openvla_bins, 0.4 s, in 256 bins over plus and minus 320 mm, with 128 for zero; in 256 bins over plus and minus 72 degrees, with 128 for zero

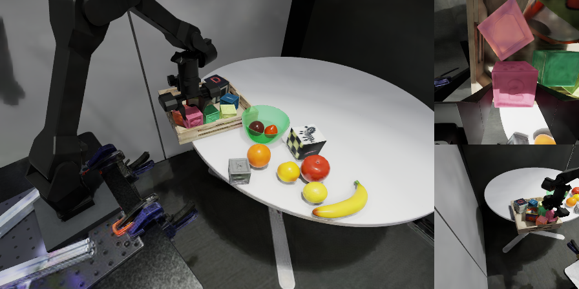R -83 -99 704, -2 71 71, 87 -34 37, 51. Camera 501, 0 -71 -70

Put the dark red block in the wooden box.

128 133 133 128 128 129 136
